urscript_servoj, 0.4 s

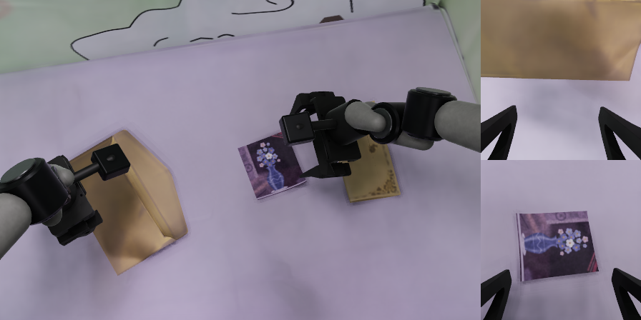R joints -63 45 -89 -84 27 -5 -34, 428 -89 71, 7 59 -81, 99 8 15, 89. L joints -48 69 -65 -116 15 51 -43, 372 270 83, 3 -8 -100, -92 -40 0, 71. Camera 24 71 1092, 36 -6 -93, -16 -99 0
servoj([-1.1069, 0.7853, -1.5577, -1.4685, 0.4679, -0.0835, -0.5860]) # right
rq_move(3) # right
servoj([-0.8376, 1.2128, -1.1297, -2.0259, 0.2682, 0.8821, -0.7551]) # left
rq_move(53) # left

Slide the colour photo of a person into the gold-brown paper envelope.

servoj([-1.0924, 0.7806, -1.5538, -1.4518, 0.4632, -0.0934, -0.5883]) # right
servoj([-0.8365, 1.2091, -1.1208, -2.0236, 0.2749, 0.8756, -0.7530]) # left
rq_move(54) # left
